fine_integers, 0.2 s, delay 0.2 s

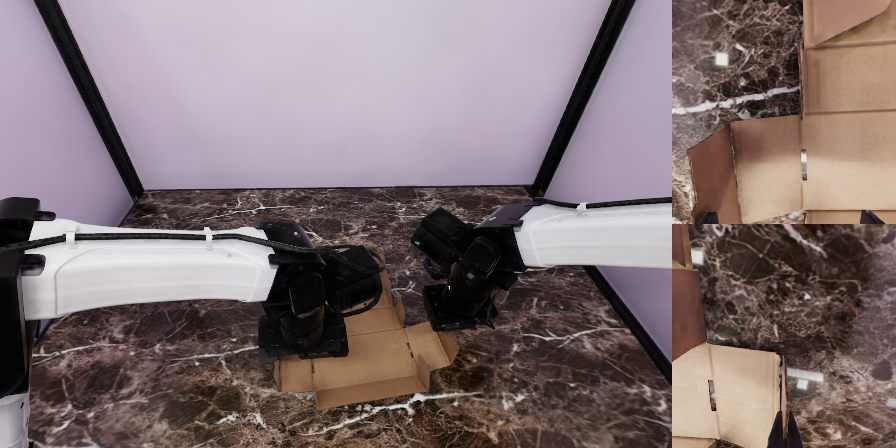R 259 -183 47, 15 6 -99, 15 -99 -3, 1. L 205 59 66, 20 7 -98, 11 -99 -5, 75. Camera -87 1 580, 76 0 -65, 0 -100 -1
25903,-18280,4682,-30785,-2329,-2333,79,20459,5906,6649,-30622,-1625,-3162,7507

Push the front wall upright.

25903,-18282,4682,-30787,-2335,-2333,0,21716,4310,9888,-31575,-2665,-4516,7584
